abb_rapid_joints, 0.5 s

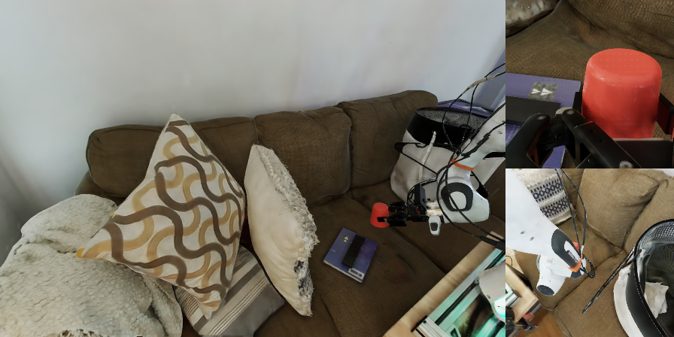R joints -54 62 7 -121 101 128 -3, 419 -177 129, 73 44 -53, 50 -87 -3, 67. Camera 85 724 881, 68 -45 -58, -52 -85 6
MoveAbsJ [-54.4,61.6,7.3,-121.0,100.7,127.8,-2.7], vmax, fine, tool0;
g_MoveTo 67.2;

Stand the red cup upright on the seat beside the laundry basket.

MoveAbsJ [-47.2,38.1,2.7,-135.9,80.7,137.6,26.5], vmax, fine, tool0;
g_MoveTo 27.3;
